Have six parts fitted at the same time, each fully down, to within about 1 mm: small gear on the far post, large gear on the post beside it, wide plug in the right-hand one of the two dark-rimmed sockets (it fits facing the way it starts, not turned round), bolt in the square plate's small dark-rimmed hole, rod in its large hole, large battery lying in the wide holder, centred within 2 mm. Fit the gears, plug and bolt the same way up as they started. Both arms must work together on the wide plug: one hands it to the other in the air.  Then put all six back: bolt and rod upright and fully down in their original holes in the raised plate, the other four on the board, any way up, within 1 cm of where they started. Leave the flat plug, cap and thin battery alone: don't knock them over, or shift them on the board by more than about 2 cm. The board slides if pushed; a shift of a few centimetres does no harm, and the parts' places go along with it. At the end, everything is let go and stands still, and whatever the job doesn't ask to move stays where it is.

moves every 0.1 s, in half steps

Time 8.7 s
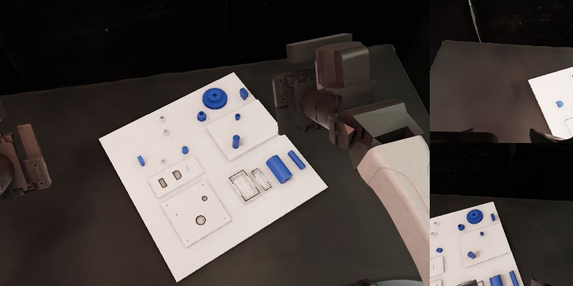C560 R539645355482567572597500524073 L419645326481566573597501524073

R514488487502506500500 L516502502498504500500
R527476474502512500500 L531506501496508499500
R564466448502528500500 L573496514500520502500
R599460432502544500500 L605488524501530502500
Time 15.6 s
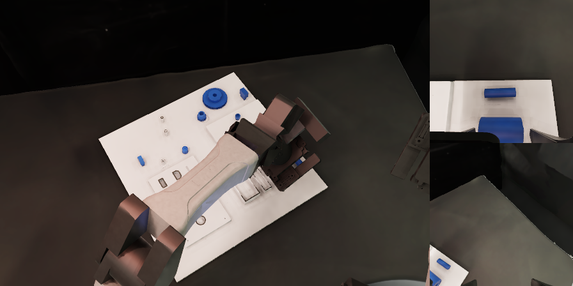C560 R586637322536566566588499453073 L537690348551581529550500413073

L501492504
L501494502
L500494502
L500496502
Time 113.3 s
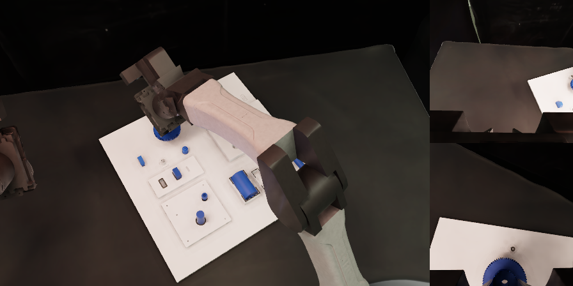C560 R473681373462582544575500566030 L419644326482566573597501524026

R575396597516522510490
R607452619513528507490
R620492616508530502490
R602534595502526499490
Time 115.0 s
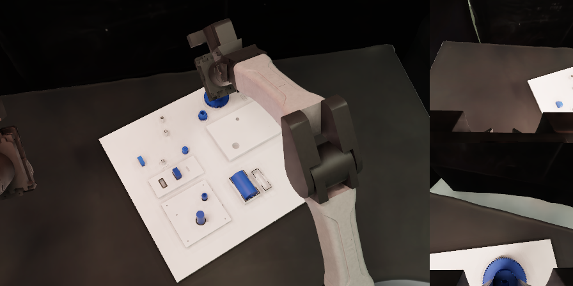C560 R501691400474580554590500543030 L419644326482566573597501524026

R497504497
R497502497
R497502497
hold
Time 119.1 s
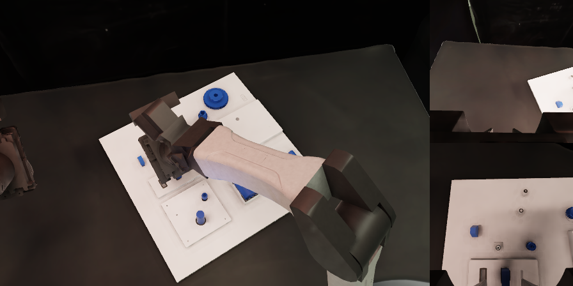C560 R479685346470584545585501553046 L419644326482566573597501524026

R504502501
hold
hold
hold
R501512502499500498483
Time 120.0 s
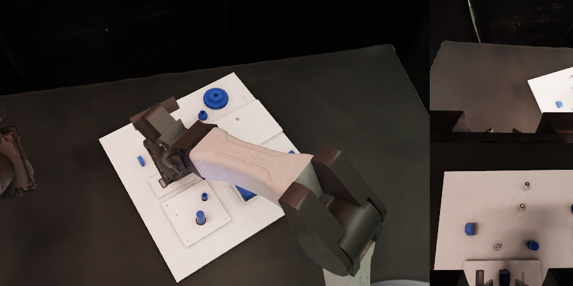C560 R479690346473586543585500553030 L419644326482566573597501524026

R501516502499500498500
R501510502
R502508500
R502506500
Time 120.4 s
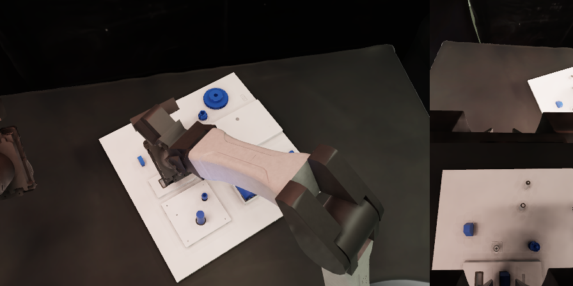C560 R479691346474586543585500553030 L419644326482566573597501524026

R502504500
R502504500
R502504500
hold
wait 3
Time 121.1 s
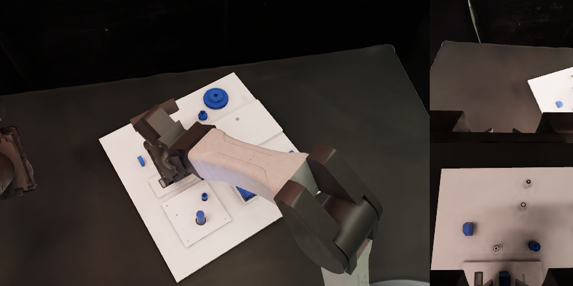C560 R479691346474586543585500553030 L419644326482566573597501524026

R500500502500500500470
R500500502500500500470
R500500500500500500485
R500500500500500500491
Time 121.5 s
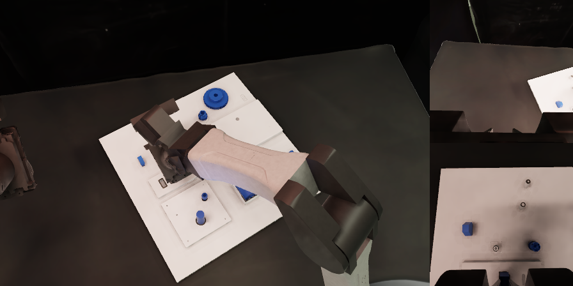C560 R479691346474587543585499553009 L419644326482566573597501524026

R500500500500500500491
R500500500500500500491
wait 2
R500480500501500502491
R502458500505500505491
R495414505509500513491
R489370510516500518491
R518374554515500516491
R546396598512498511491
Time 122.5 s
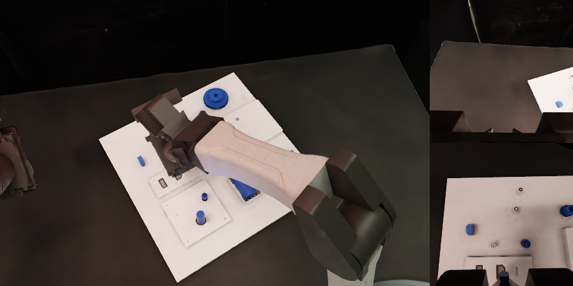C560 R482682349473585545586500552009 L419644326482566573597501524026

R570428633508498508491
R582454635506492501491
R576478628504486501491
R571492620502482500491
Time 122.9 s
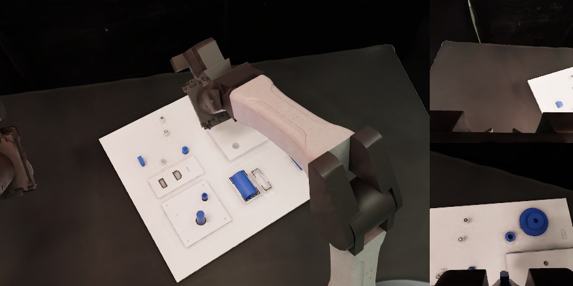C560 R499677373475585547588499547009 L419644326482566573597501524026

R571496620502482500491
R570494626504482501491
R563502621506482501491
R558510615508484502491
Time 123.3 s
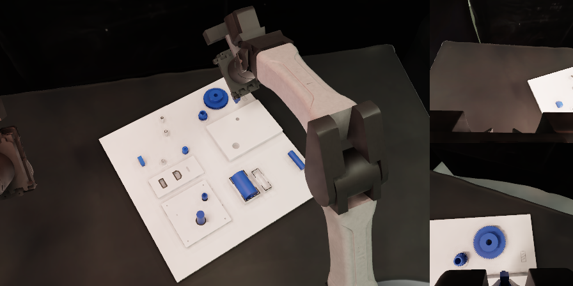C560 R515682393476586545587499549009 L419644326482566573597501524026

R535518583508484502491
R514522559508486502491
R494514532505486503491
R482500522507488504491
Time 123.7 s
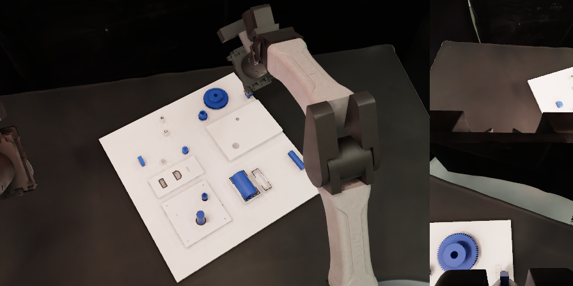C560 R521690400476587543586498551009 L419644326482566573597501524026

R481498512503490503491
R484502504501494502491
R485502502501494502491
R487496503501494502491
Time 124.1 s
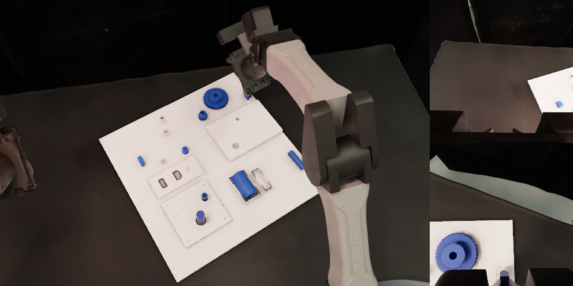C560 R521691400476587542585499552009 L419644326482566573597501524026

R487496503501494502491
R487496503501496502491
R485496502501496502491
R487496503501496502491
R487496503
R487496503
R487496503
R489496503
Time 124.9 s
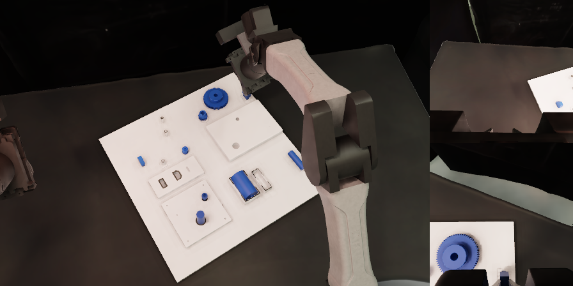C560 R520691401474587542585499553009 L419644326482566573597501524026

R491496502
R496496501
R498496500
hold
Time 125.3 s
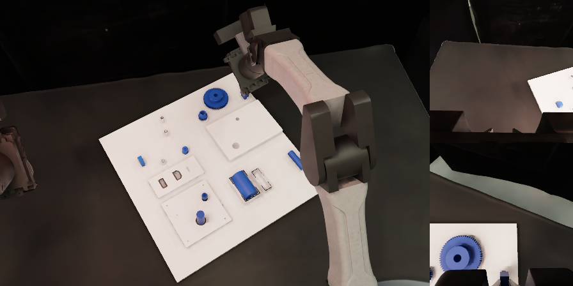C560 R519691401474587542584499554009 L419644326482566573597501524026

hold
hold
R504498501
R504498501
R504498501
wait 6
R502498500500500500521
R502498500502500500521
R502498500502500500519
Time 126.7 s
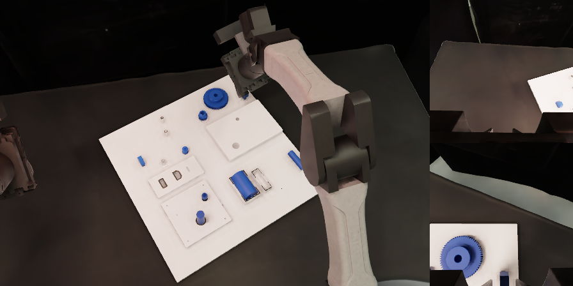C560 R519691401473586543584499554031 L419644326482566573597501524026

hold
R503500495
R503500495
R503500495
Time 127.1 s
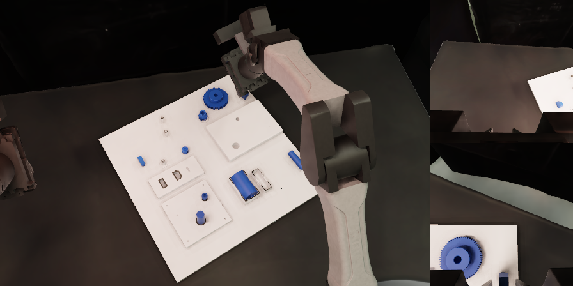C560 R519691401473587542584499554031 L419644326482566573597501524026

R501498496
R500468498504500501500
R500440498508500502500
R499388504515500506500
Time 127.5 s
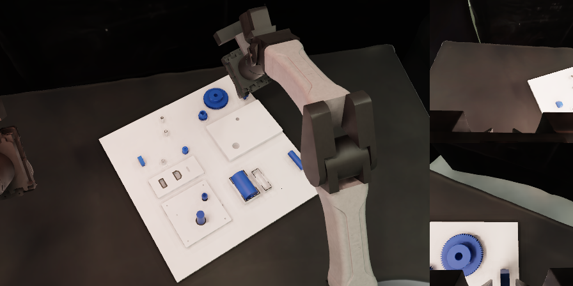C560 R519689400474587542584499554031 L419644326482566573597501524026

R497342514523500508500
R487330503523496508500
R478334488523492508500
R467398434515484508500
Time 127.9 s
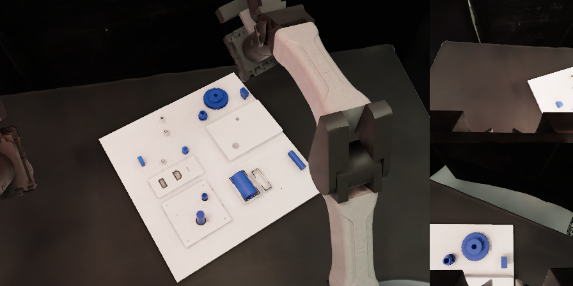C560 R519669398472583548584497555031 L419644326482566573597501524026

R448460393509474506500
R437506355501466504500
R432524347499464504500
R437526353501466506500
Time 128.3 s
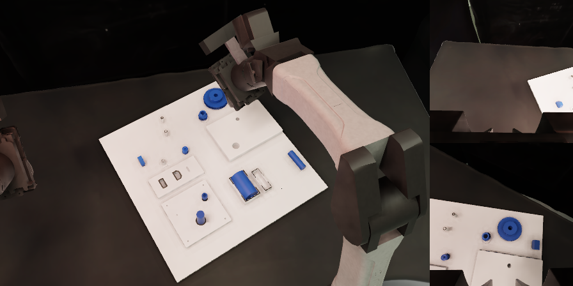C560 R511668375463581545574496567031 L419644326482566573597501524026

R443516356502466507500
R442514358502466507500
R442520360502466507500
R443532362502468507500
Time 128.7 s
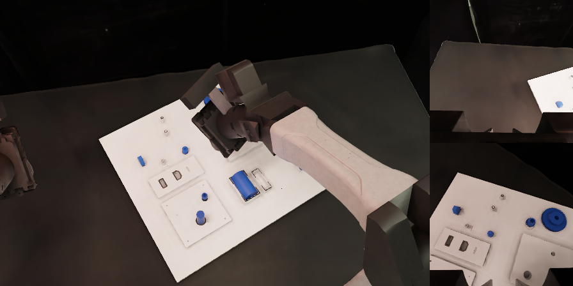C560 R502672352452578540560496580031 L419644326482566573597501524026

R447544363501470506500
R457556389499474504500
R470562414497480503500
R485566451493490496500
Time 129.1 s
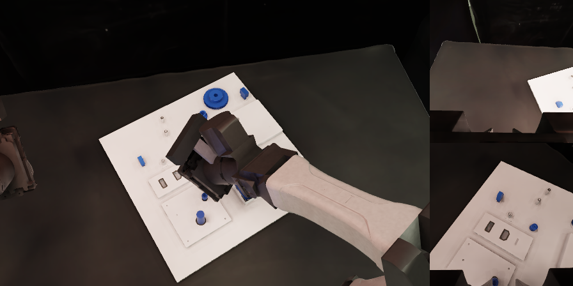C560 R495681335445576533546495588031 L419644326482566573597501524026

R496566472486498490500
R497550489487500493500
R498544493487502493500
R498532493491502494500
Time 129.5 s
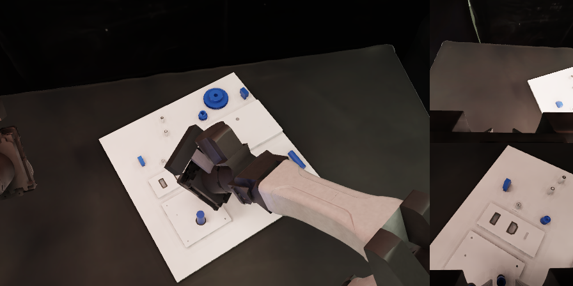C560 R495687333447579530545497589031 L419644326482566573597501524026

R498526493493502496500
R497520495495502497500
R498518493493502496500
R499520494493502496500
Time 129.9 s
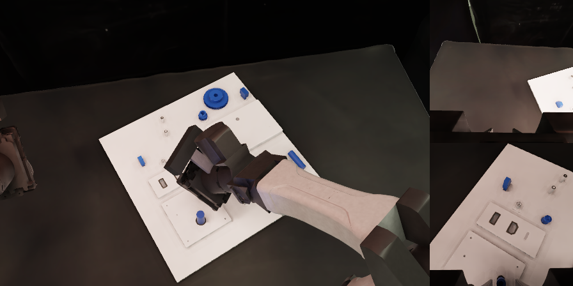C560 R495688333447580529546497589031 L419644326482566573597501524026

R498518493495502497500
R498516493495500497500
R498512493
R499508498
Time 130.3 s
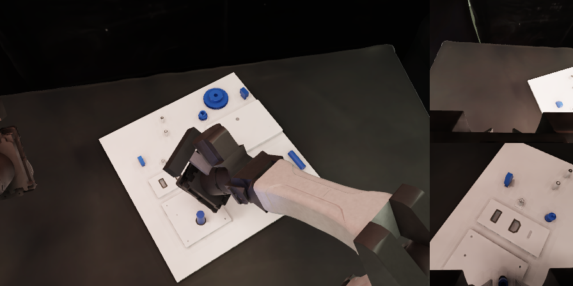C560 R495690332448581528546499589031 L419644326482566573597501524026

hold
hold
hold
hold
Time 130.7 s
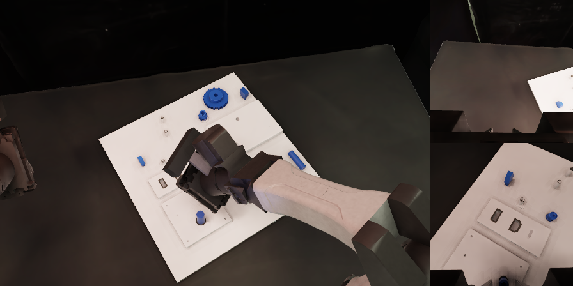C560 R495690332448581527546499589031 L419644326482566573597501524026

R500498500500500500469
R500498500500500500469
R500498500500500500484
R500498502500500500490
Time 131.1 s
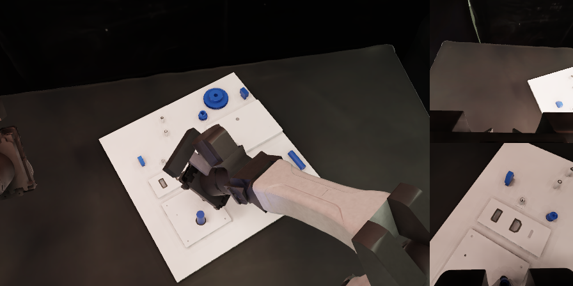C560 R494690332448581527546499589010 L419644326482566573597501524026

R500498502500500500490
R500498502500500500490
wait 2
R500484500503500503490
R500468500505500505490
R494436507512500511490
R488404514518500519490
R505410557512518511490
R519426599501534502491
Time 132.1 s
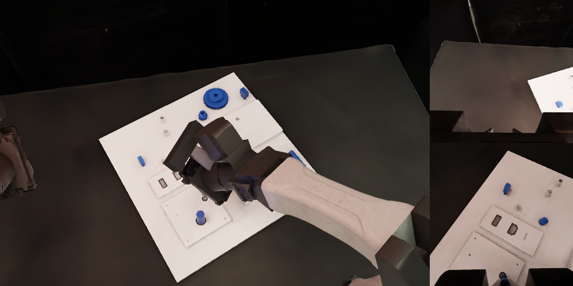C560 R495681334447579530548499588010 L419644326482566573597501524026

R539452641493550496490
R554474657488558491490
R560486659486562488491
R557486660488562489491
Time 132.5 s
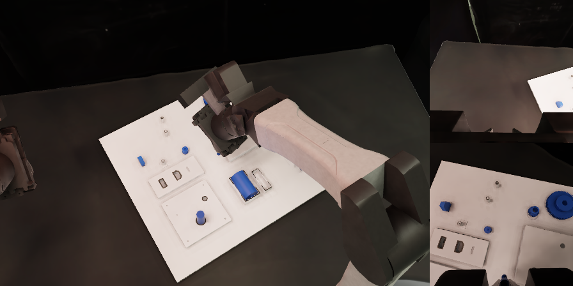C560 R503679358464586535572502570010 L419644326482566573597501524026

R555486655490562489491
R556492650490560489491
R545500618494548492491
R535506591497538495491
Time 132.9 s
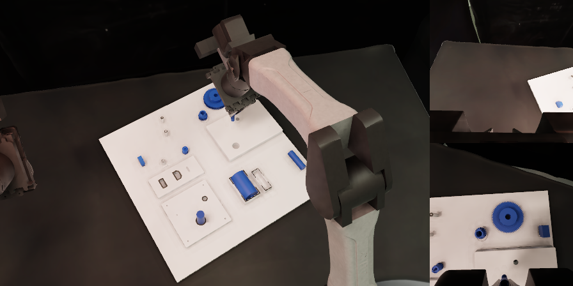C560 R511680379480591535588501547010 L419644326482566573597501524026

R520508552500524498491
R508508535504514499491
R509514515500508498491
R509522506499506498490
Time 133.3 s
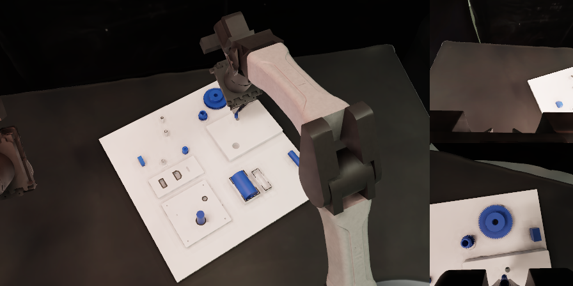C560 R513683382484593534591500541010 L419644326482566573597501524026

R509516506
R509512506
R509510506
R509510504
R509510504
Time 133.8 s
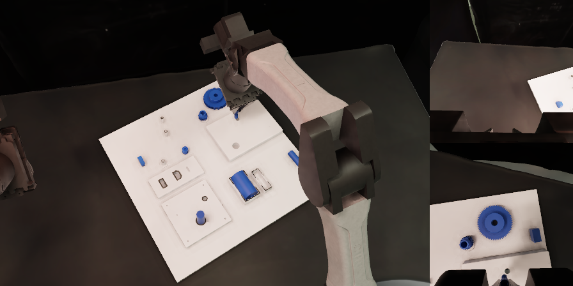C560 R513683382485593535591500541010 L419644326482566573597501524026

R507510504
R508512502
R508510500
R508510500
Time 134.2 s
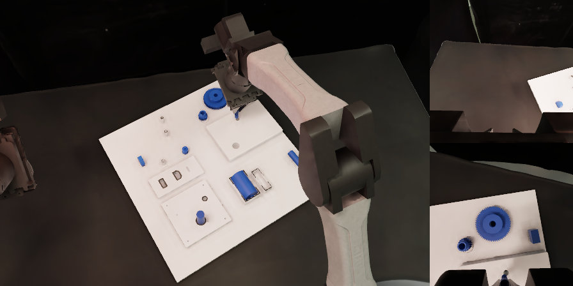C560 R513684383485592535592500540010 L419644326482566573597501524026

R504506499
hold
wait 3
R500504500498500500491
R500510500
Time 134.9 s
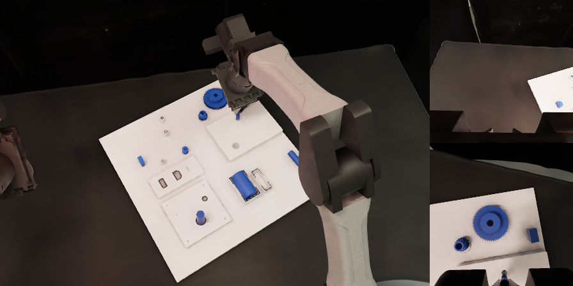C560 R514685383486593534592499539010 L419644326482566573597501524026

R500512500
R500508500
hold
hold
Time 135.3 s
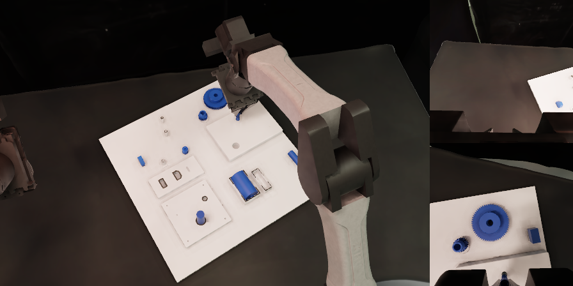C560 R514686383486593534592499539010 L419644326482566573597501524026

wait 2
R500506498496500499491
R502512499
R500510502
R500508502
R499506506500500502491
R496504507
R500502502503500503491
